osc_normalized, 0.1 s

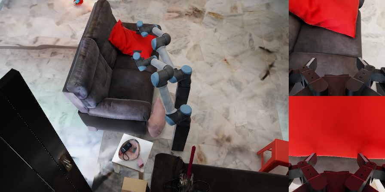R 559 -1011 592, -5 -43 -90, 99 -16 2, 85. L 539 -395 766, 3 -57 -82, -100 -7 0, 85. Camera 253 1661 3057, 6 -56 -82, -99 -10 0

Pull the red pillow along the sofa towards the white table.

[-0.010, 0.063, -0.027, 0.000, 0.000, 0.000, -1.00, 0.000, 0.000, 0.000, 0.000, 0.000, 0.000, -0.99]
